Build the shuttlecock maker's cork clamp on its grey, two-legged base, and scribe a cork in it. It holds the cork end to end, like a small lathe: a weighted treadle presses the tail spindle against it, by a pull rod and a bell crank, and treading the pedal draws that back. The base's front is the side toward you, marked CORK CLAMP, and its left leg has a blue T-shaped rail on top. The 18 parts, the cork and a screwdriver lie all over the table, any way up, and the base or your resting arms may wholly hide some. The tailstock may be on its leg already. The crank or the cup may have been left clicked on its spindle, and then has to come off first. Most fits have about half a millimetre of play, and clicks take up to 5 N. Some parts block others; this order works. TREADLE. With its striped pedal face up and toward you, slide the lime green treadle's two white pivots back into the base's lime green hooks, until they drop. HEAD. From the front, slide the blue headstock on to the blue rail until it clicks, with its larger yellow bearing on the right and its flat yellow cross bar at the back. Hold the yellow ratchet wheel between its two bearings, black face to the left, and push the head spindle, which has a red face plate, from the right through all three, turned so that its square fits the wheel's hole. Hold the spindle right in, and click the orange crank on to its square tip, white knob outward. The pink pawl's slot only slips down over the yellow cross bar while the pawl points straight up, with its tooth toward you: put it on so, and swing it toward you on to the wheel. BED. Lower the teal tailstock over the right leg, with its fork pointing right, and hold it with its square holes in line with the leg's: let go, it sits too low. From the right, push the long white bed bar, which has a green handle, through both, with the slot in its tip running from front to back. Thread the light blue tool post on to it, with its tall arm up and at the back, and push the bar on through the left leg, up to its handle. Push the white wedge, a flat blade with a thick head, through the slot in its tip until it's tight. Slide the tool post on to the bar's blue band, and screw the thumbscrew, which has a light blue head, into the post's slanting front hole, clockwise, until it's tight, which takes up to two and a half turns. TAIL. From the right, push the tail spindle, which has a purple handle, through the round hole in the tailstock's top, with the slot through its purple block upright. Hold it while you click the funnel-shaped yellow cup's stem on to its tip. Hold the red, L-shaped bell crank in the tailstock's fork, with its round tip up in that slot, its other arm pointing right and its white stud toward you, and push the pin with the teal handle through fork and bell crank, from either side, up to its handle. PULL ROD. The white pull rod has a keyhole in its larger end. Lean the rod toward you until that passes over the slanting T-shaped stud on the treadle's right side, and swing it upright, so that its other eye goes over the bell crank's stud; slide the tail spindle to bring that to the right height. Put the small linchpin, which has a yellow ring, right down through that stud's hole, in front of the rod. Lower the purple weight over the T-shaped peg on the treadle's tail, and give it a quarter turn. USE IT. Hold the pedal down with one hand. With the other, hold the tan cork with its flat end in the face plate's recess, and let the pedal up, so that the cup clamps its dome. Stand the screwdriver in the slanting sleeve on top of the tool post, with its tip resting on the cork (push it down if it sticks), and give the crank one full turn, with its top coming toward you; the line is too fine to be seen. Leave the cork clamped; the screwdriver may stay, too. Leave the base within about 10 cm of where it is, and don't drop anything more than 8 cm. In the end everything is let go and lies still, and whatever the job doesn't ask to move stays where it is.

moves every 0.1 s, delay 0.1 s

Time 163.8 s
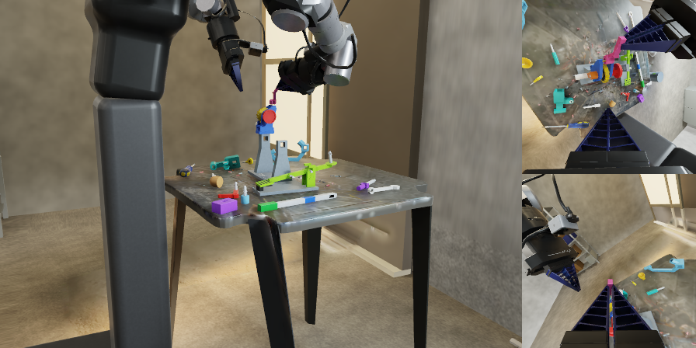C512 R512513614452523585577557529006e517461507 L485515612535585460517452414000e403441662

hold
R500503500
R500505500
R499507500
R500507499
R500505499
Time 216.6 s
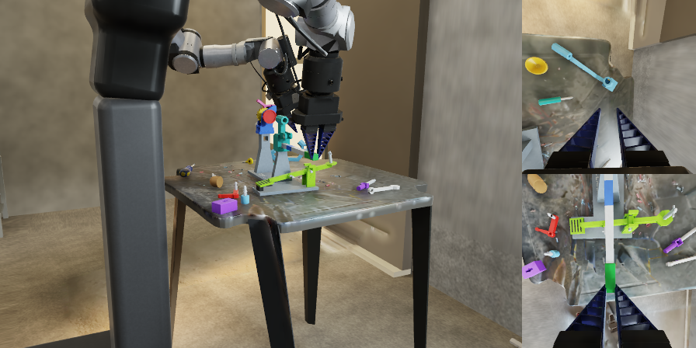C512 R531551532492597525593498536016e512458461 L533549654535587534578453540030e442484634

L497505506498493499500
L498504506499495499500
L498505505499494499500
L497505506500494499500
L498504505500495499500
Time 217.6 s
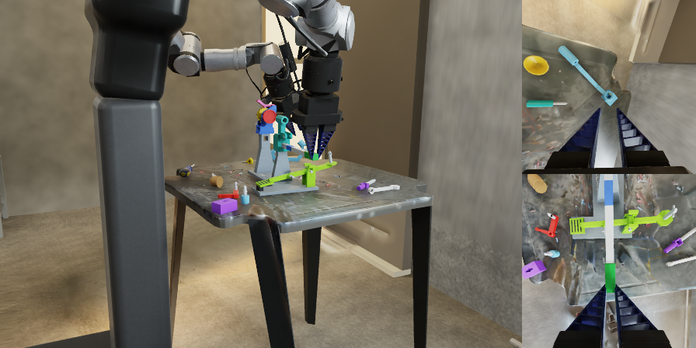C512 R531551532492597525593498536016e512458461 L531553660531587538566451557030e443486631

hold
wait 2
L502507502500499499500
L504513505501499498500
L504515506
L503513505
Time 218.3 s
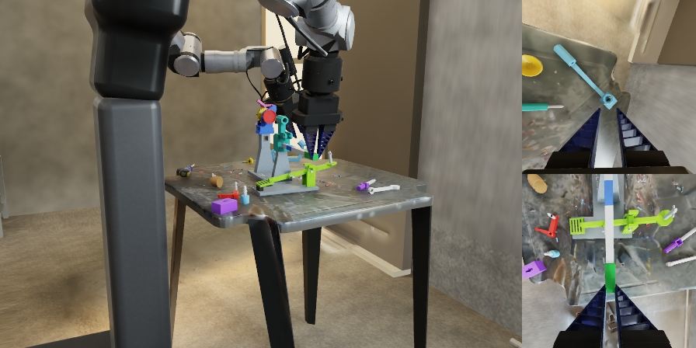C512 R531551532492597525593498536016e512458461 L532555662532586539564450558030e443486630

L503509504
L502508503
L502506502
L502506502
L502505502
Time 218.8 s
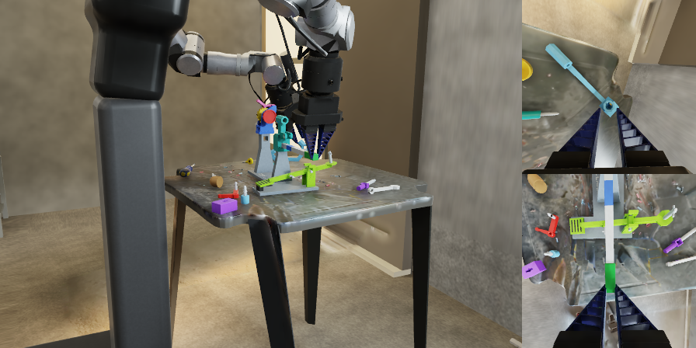C512 R531551532492597525593498536016e512458461 L534560664532586539564450558030e446486629

L501503501
L501503501
L502504501
L501504501
L501502501
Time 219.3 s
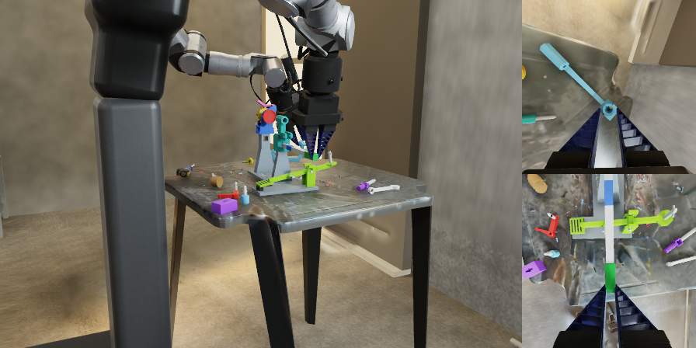C512 R531551532492597525593498536016e512458461 L535562665532586539564450558030e447485628

hold
L501500499500500500470
L500501498500500500470
L500500499500500500482
L500500499500500500481
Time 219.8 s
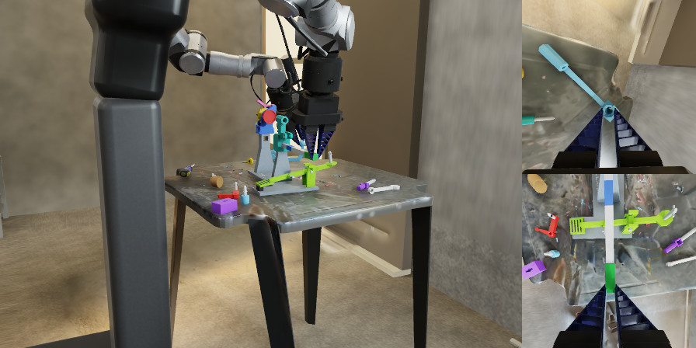C512 R531551532492597525593498536016e512458461 L535562665532586539564450558020e447485628

L500500500500500500481
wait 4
L500489500
L500477500
L500471504504503498490
L498473506508506497490
L493479508512509496490
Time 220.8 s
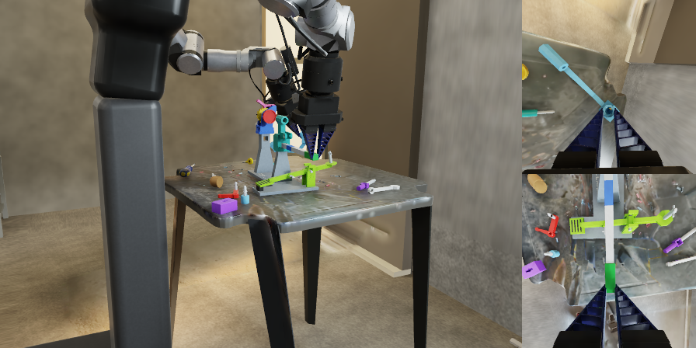C512 R531551532492597525593498536016e512458461 L535555665534585540565448556020e445485630

L493482509514511495490
L492485509515512496490
L493483509516512496490
L493482507515512495490
L492481506515512495490
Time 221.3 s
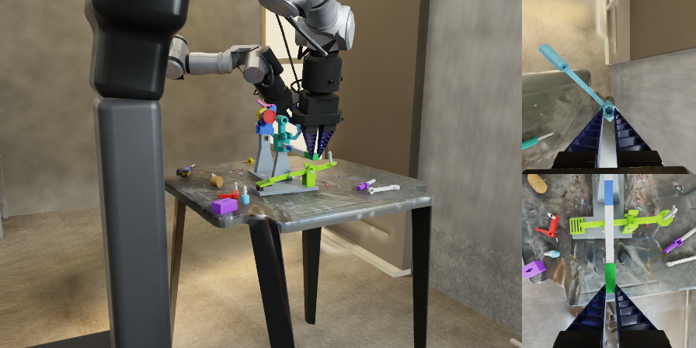C512 R531551532492597525593498536016e512458461 L531544671550568554568431524020e429488637

L490476499516512496490
L488472492515512496490e467503503
L488470488515512495490e467503502
L487469490515511495490
L487469488515511496490
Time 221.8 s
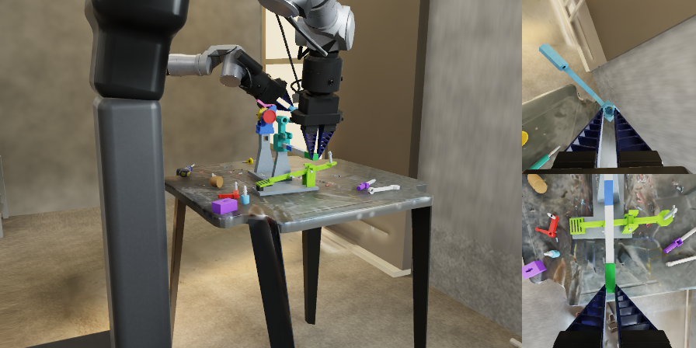C512 R531551532492597525593498536016e512458461 L526532670566549558564423492020e414489640

L487468486516511496490
L487467481516511496490
L486466477516511496490
L486465475516511496490e472495498
L486466476516511497490e472495497
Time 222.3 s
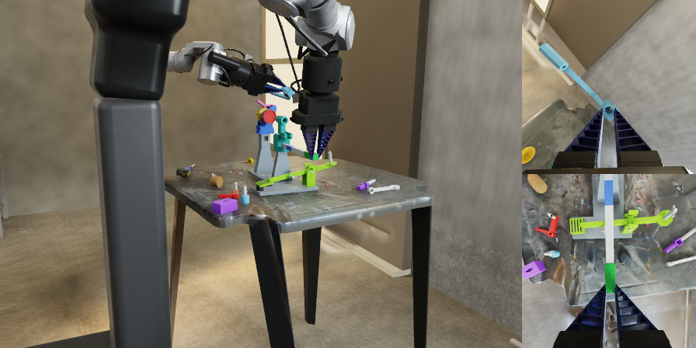C512 R531551532492597525593498536016e512458461 L519512661581523553551427454020e398485642

L485467474516510497490
L484468472516509497490
L485471468516509498490
L485471468517510498490
L485478468516509499490
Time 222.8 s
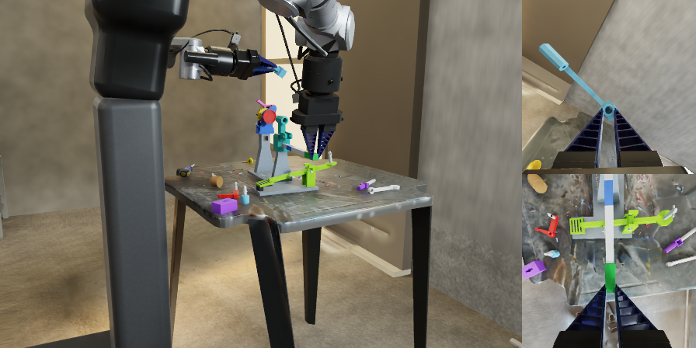C512 R531551532492597525593498536016e512458461 L511495647590504542537444426020e386482642

L486485469515508500490
L490491477510506500490
L490492477511506501490e488497495
L488491471514507501490e487497494
L491494477510505501490
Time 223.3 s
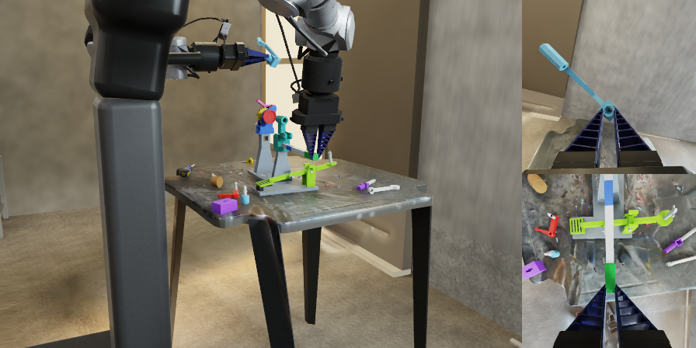C512 R531551532492597525593498536016e512458461 L505488632595494530526465410020e379478641

L491499476510505502490
L488499470514507502490
L491501476510506503490
L492506477509505504490
L490509471512507504490
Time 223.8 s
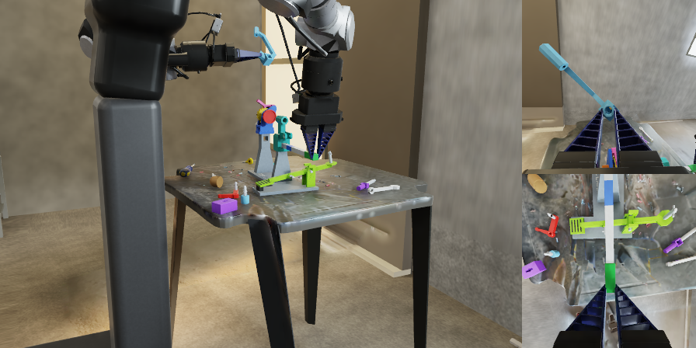C512 R531551532492597525593498536016e512458461 L500487620598493519517485403020e375476640

L491510476509506503490
L492513478509506504490
L491518474512507505490
L492518476510506505490
L492520479509505505490
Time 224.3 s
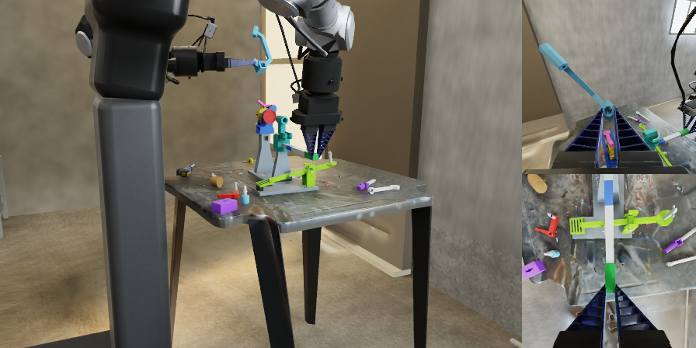C512 R531551532492597525593498536016e512458461 L495494606600497506506506400020e373475639

L492523477511506505490
L492525478510506505490
L493526480509506505490
L494530480510506505490
L494531480510506505490e498508491
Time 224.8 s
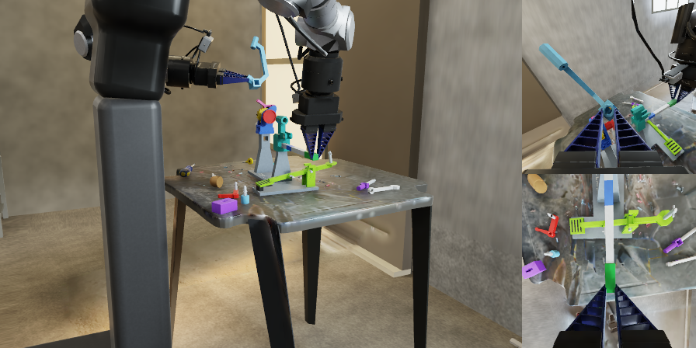C512 R531551532492597525593498536016e512458461 L491506595600506496494524403020e373477637

L496519488506504504490
L498521492505503504490
L499529490508504504490
L499535487509505504490
L499524491506504503490
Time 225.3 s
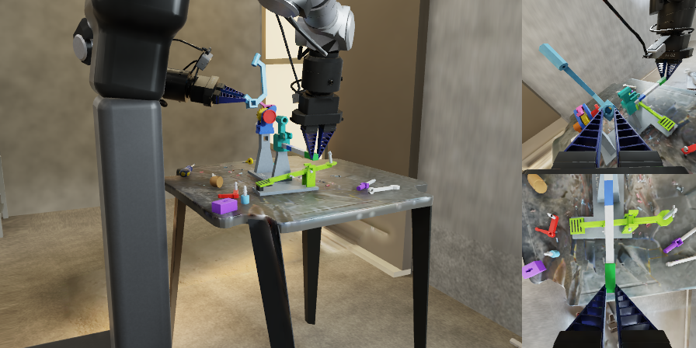C512 R531551532492597525593498536016e512458461 L490520589598514489485537408020e373481633

L504524495506502503490
L510530497508502503490
L512535496508502503490
L507523498505501502490
L510519501504501501490
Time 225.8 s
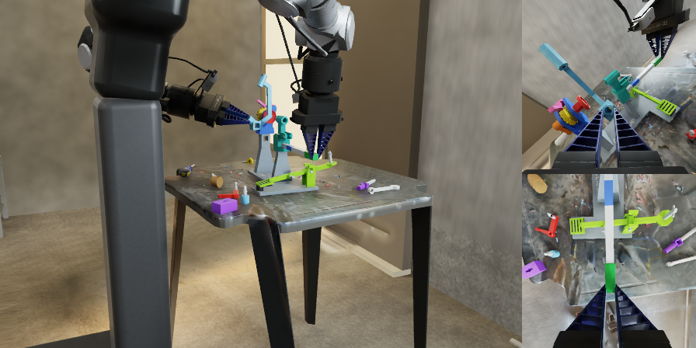C512 R531551532492597525593498536016e512458461 L493534586597521487479546414020e378488630

L517522504505501501490
L519519506503500501490
L517512509
L516509509
L516508509
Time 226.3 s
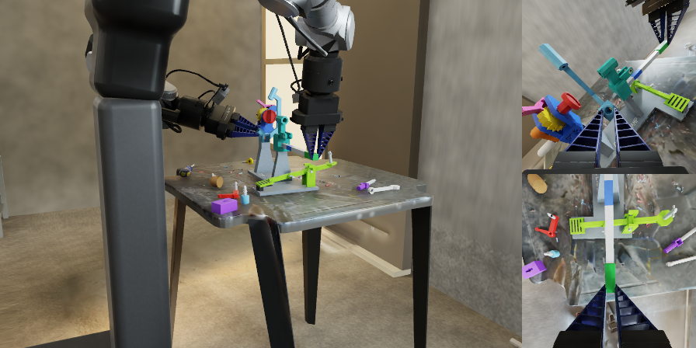C512 R531551532492597525593498536016e512458461 L500542588597523487477550416020e384492628

L510505506
L507504508
L506505509
L506503509
L502502508
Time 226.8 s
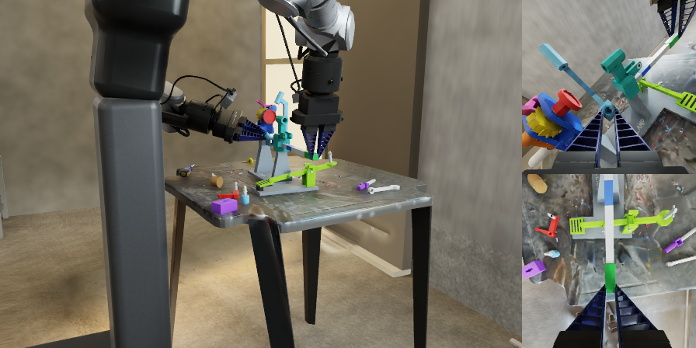C512 R531551532492597525593498536016e512458461 L504545591597523488478549416020e388493629

L500501508
L500500508
L500500507
L500500506
L499500507
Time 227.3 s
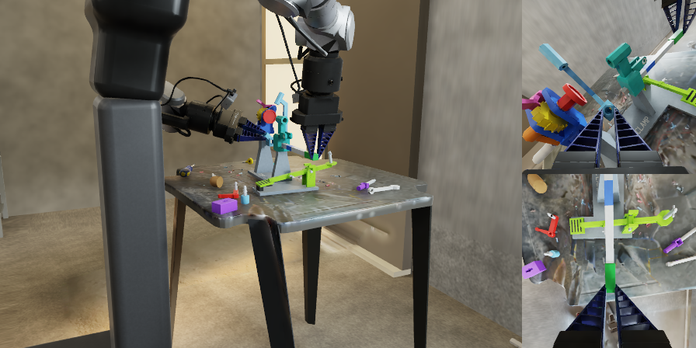C512 R531551532492597525593498536016e512458461 L504546594597523488478549416020e389492631

L500500506
L501499504
L501499502
L501499502
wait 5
L500499500501501498490
L500499499502501497490
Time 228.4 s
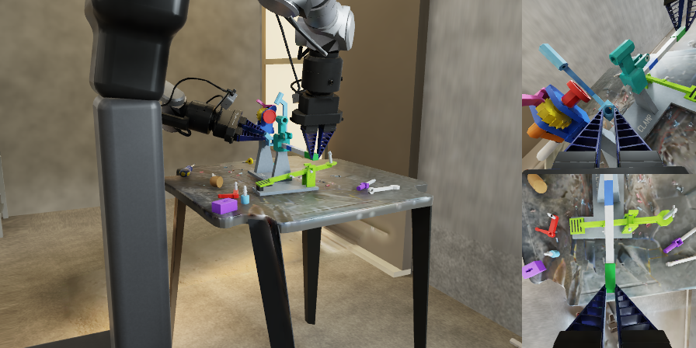C512 R531551532492597525593498536016e512458461 L504545596597522487478550416020e389492632

L499502499
hold
hold
hold
hold
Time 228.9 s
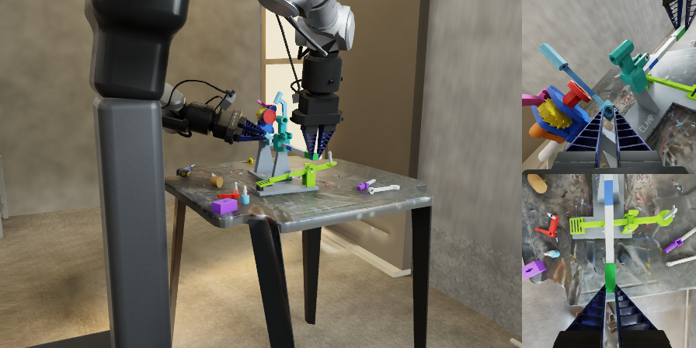C512 R531551532492597525593498536016e512458461 L504546596597521487478552417020e389492632

L500499498
hold
hold
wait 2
R497500506
R495500512500500501490
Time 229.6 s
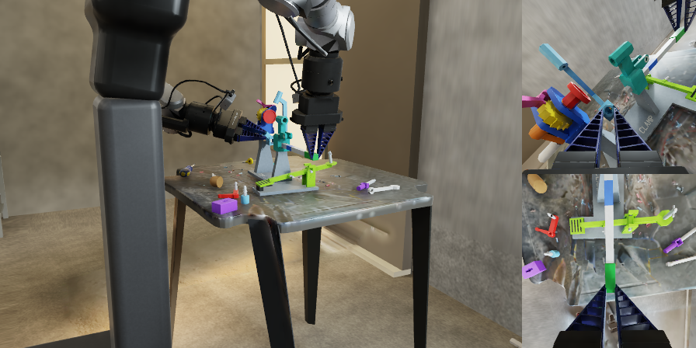C512 R531551532492597525593498536016e512458461 L504545596597520487478552417020e389492632

R494500516
R494500516
R495500514
R496500511
R497500509
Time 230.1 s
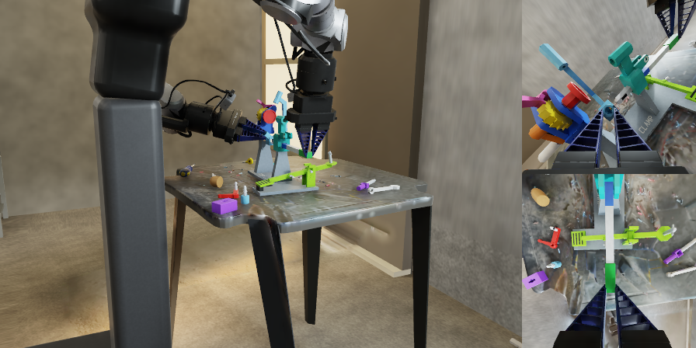C512 R528551540491596525593499536016e513460466 L504545595597520487478552417020e389492632

R499500505
R499500504
R499500505
R498500506
R498500505
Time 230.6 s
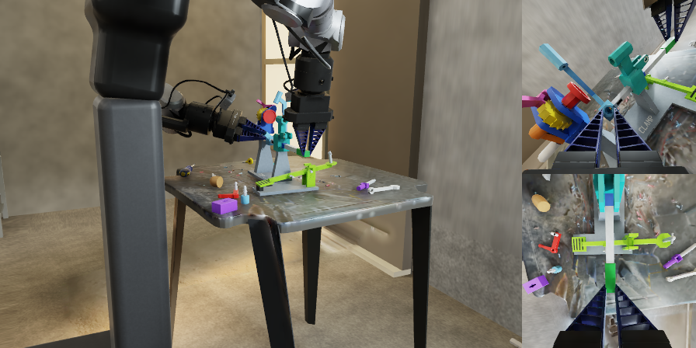C512 R527551543491597525593499536016e514461469 L504545595597520487478552417020e389492632

R498500506
R498500506
R498500506
R498499506
R498499506
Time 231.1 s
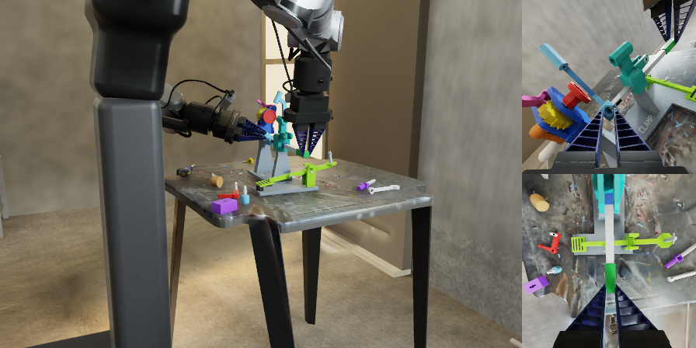C512 R527551543492597523593499536016e514462470 L504545596597520487478552417020e389492632

R498499506
R498499506
R498499506
R498499506
R498499506
R498499506
R498499506
R498499506
R498499506
R498499506
R499499503
R500499501
hold
R500499502
R500499502
R500499502
R500499502
R500499501
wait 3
R500499500 L500500501499500501490
R501499499
R500499500 L501500501
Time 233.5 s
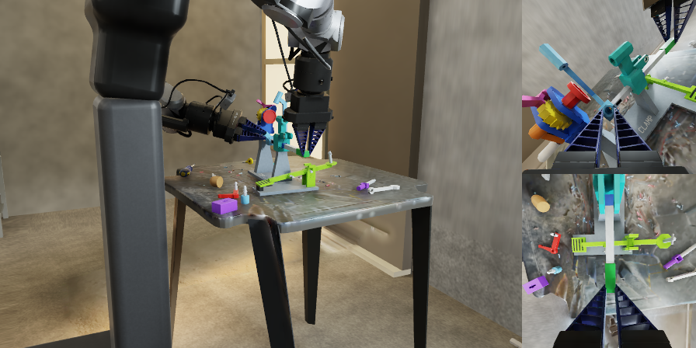C512 R527551543492597525593499536016e514461469 L504545596597521487478551417020e389492632

R500500501
L501499501
L501498501
L500498500
L499498500
R500500501 L499500500
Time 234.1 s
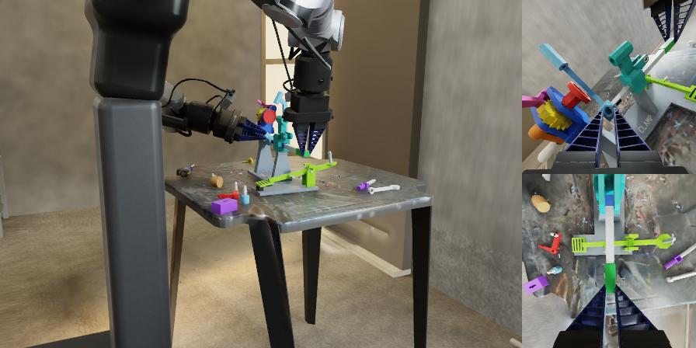C512 R527551543492597525593499536016e514461469 L504545596597521487477551417020e389492632

L499501500
hold
R500500499 L501501501
hold
L501500502
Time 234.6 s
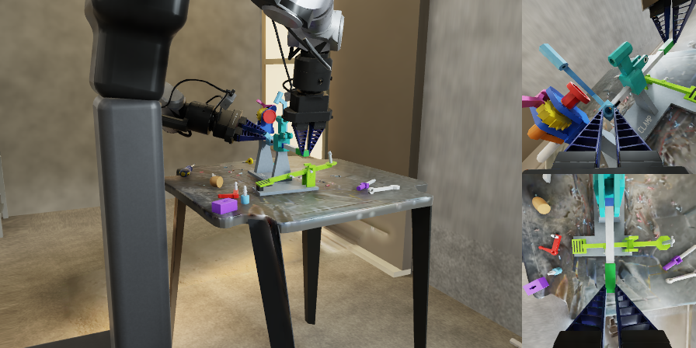C512 R526551544491596525593499536016e514461469 L504545595597521487478551417020e389492632

L501499502
L500498501
R500501501
R499501503 L500500502
R499501502 L500500502
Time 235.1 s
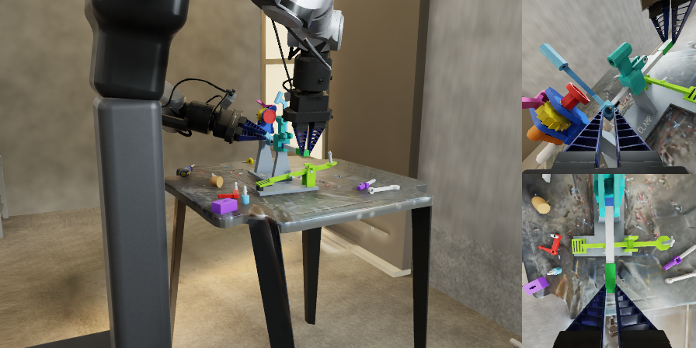C512 R526551544492597525593499536016e514462470 L504545595597521486477551417020e389492632

hold
hold
hold
hold
R499500502
R499500502
R499500502
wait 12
R498499505
R497499507
R497499509
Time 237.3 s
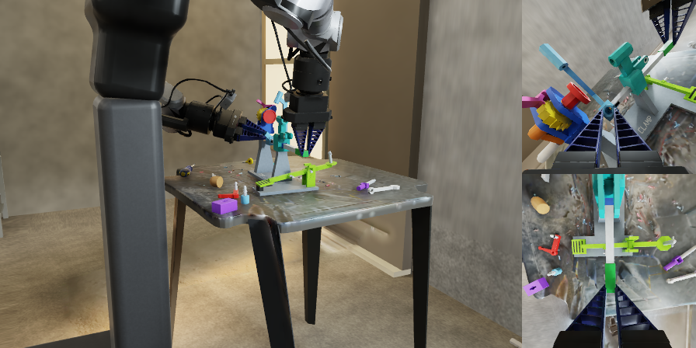C512 R526551544492597524593499536016e514462471 L504545595597521487478551417020e389492632

R496499511
R496498513
R495498515
R495497515
R495496514503499500490 L499502500
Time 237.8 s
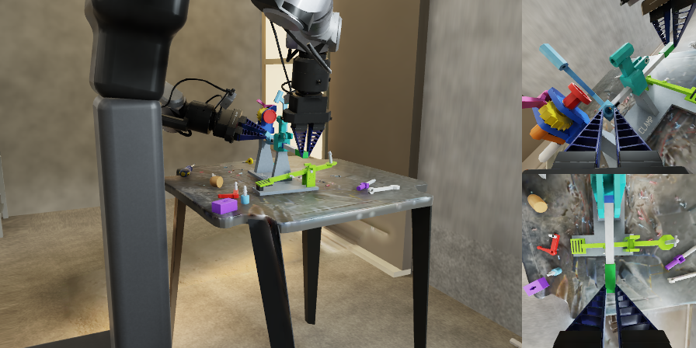C512 R526552544492597521594500535016e515462472 L504545595597520487478551417020e389492632

R495496514503499500490 L499502500
R495496514504498500490 L499502500
R495496514504498500490 L499502500
R495496514504499500490 L500502500
R496496514504499501490 L500502500
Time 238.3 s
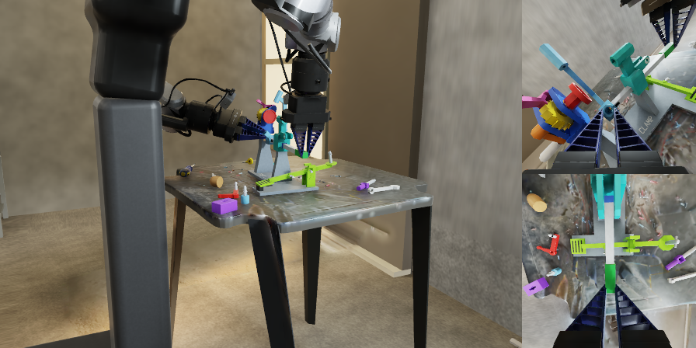C512 R526552544493598521594500535016e515463473 L504545596597520487478551417020e389492632

R496496514504499501490 L500502500
R496496513504499500490 L500502500
R496496513504499500490 L500502500
R496496513504499501490 L500502499
R496496513504499501490 L500502499
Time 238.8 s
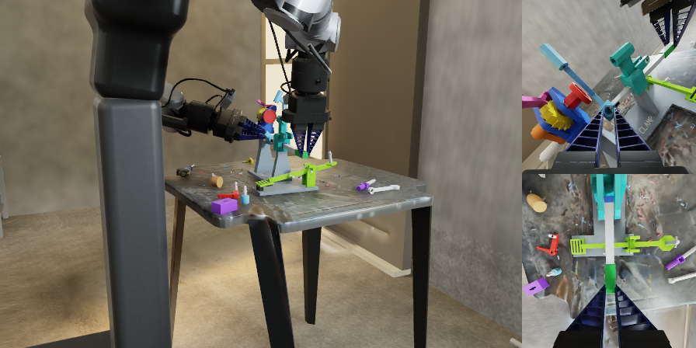C512 R526552545493598521594500535016e515463473 L504545596597520487478551417020e389492632

R496496513504499500490 L500502500
R496496513504499500490 L500502500
R496496513504499500490 L500502499
R496496513504499501490 L500502499
R496496513504499501490 L500502500
R497496511504499500490 L500502500
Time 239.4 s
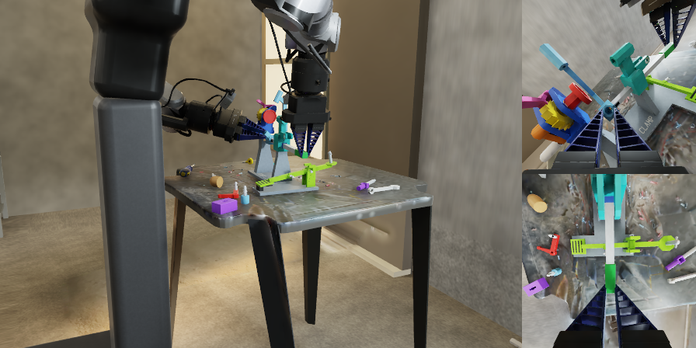C512 R526552545492598521593500535016e515463473 L504545596597520487478551417020e389492632

R498496508504499500490 L500502499
R499496506504499500490 L500502499
R500496504 L500502500
R500496502
R500497502
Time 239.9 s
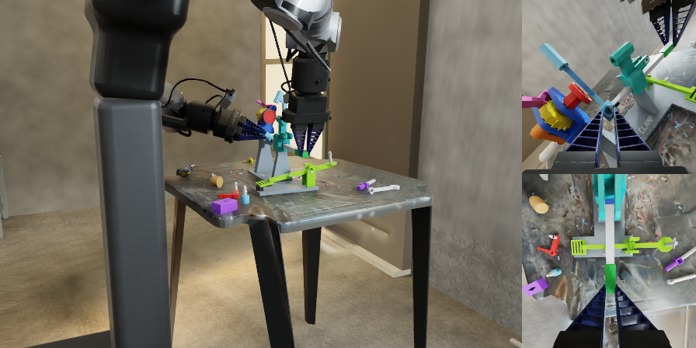C512 R526552545492597523593499536016e514462471 L504545596597521487478551417020e389492632

R500498502
R500498502
R500498502
R500499502
R500499502
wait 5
R500499500
R501499499
R501500501 L501500501
R502501502 L502500501
R501502501 L502499501
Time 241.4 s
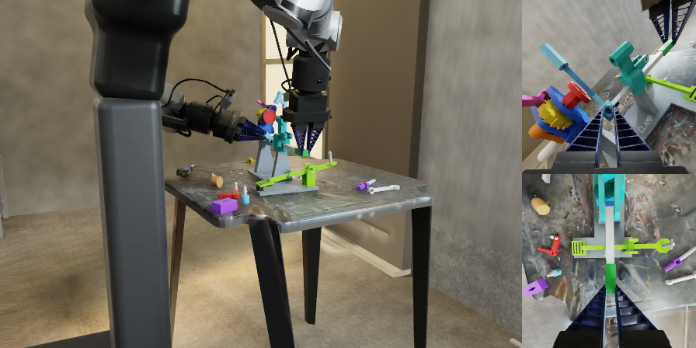C512 R526551545492597525593499536016e514462470 L504545596597521487478551417020e389492632

R499502501 L501498500
R498501500 L499498500
R497500500 L498499499
R498498501 L498500499
R500498498 L498501499
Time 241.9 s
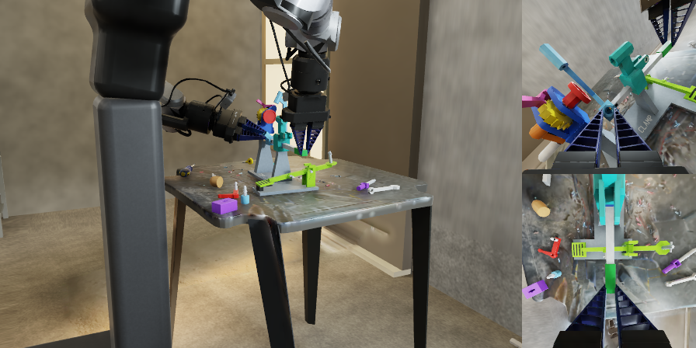C512 R525551546492596526593498537016e514462471 L504545596597521487478551417020e389491632

R502499497 L500502499
R503500497 L501502500
R503502497 L502500500
R503504497 L503499500
R502504497 L502497500
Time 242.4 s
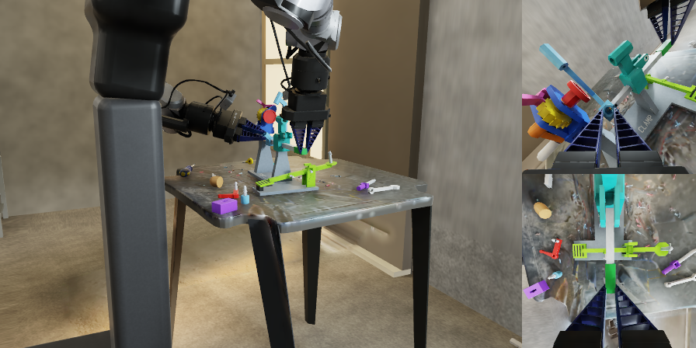C512 R525550546491596526593498537016e514462471 L504546596597521487478551417020e389492632

R501505496 L501497500
R500503498 L499499499
R500501499 L499500500
hold
hold
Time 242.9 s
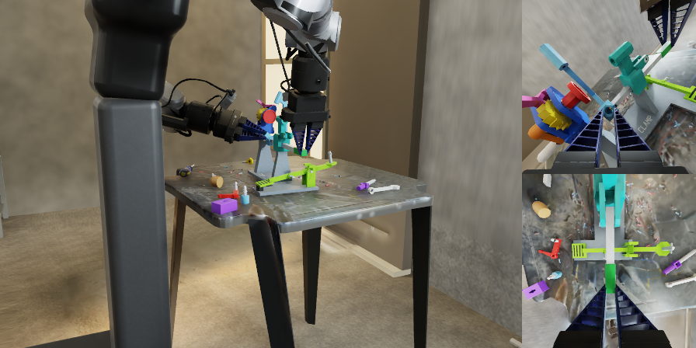C512 R525551546492596525593498537016e514462471 L504545596597521487478551417020e389492632

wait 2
R500500502
R499500504
R498500506
R497500507
R498500507
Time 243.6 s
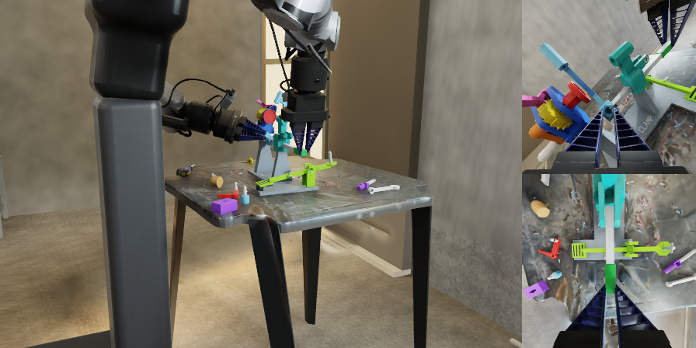C512 R525551547492597524593499536016e515463472 L504545596597521487478551417020e389492632

R498500506
R498499506
R498499506
R498499506
R498499506
R498499506
R498499506
R498499506
R498499506
R498499506
R498499506
R498499506
R499499503
R500499501
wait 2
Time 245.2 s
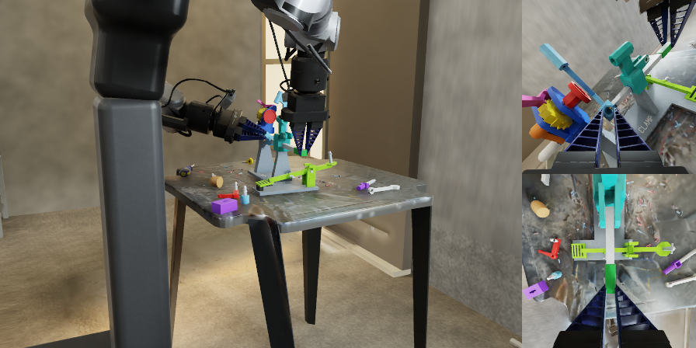C512 R525551547492597524593499536016e515463472 L504545596597521487478551417020e389492632

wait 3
R500500500
R501500499
R500499500 L502501500
R500499501 L503501501
L502499501
L501497500
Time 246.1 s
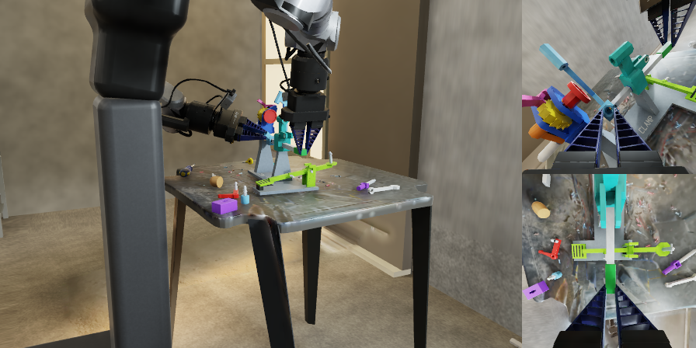C512 R525551547492597525593498536016e515462472 L504545596597521487478551417020e389492632

R499501501 L499498499
L497498499
L497500499
R501500500 L498502499
L500503499
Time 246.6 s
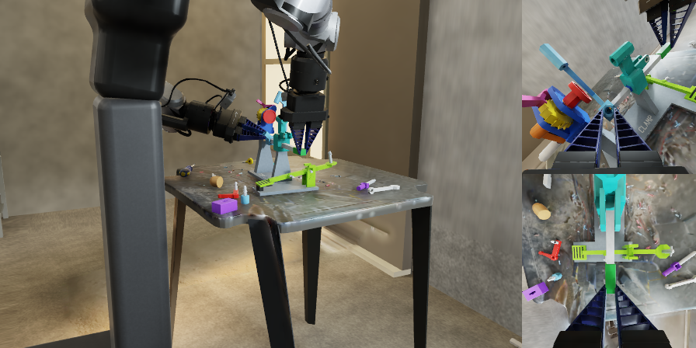C512 R525551548492596525593498537016e515463472 L504545596597521487478551417020e389492632

L502503499
L503501500
R501501499 L504500501
L502498500
L500497499
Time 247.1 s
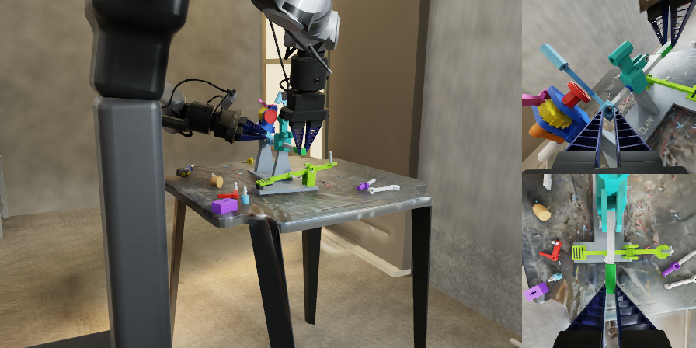C512 R525550548492596525593498536016e515463472 L505545596597521487478551417020e389492632

R499502500 L498499499
R500501502 L498501500
R500501502
hold
hold
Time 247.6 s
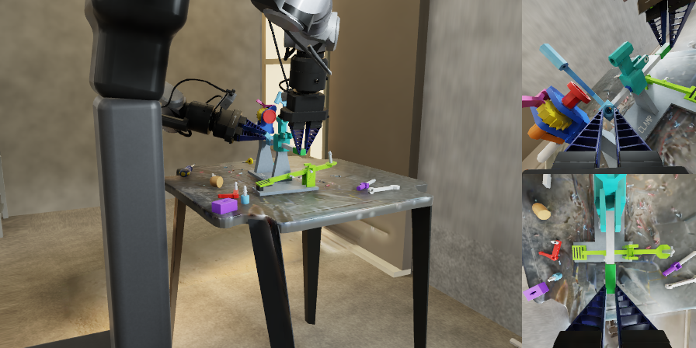C512 R525551548492597524593499537016e515463473 L504545596597521487478551417020e389492632

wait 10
R500500502
R499500503
R499500503
R499500503
R499500503
R499500503
R499500503
R499500503
R499500503
R499500503
R499500503
R499500503
R499500503
R499500503
R499500503
R500500502
R500500501
hold
hold
hold
hold
L500500500500500500514
L500500500500500500510
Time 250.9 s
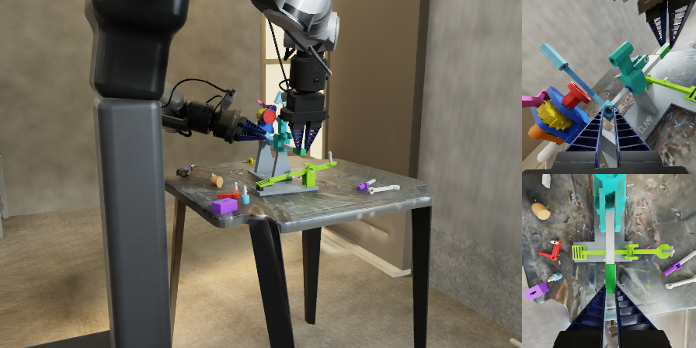C512 R525551548492597524593498536016e515463473 L504545596597521487478551417021e389492632

L500500500500500500507
hold
hold
hold
L490497502498499500500
L482495503497499500500
